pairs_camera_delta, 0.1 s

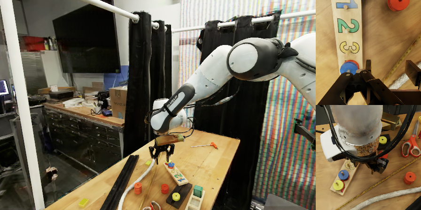R 24 307 831, 3 98 20, -94 9 -32, 52. Camera 597, -3 -97 -24

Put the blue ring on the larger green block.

position x=+22 y=-9 z=+26 rotation rx=-2.7 ry=-1.1 rz=+1.1 grip=+1
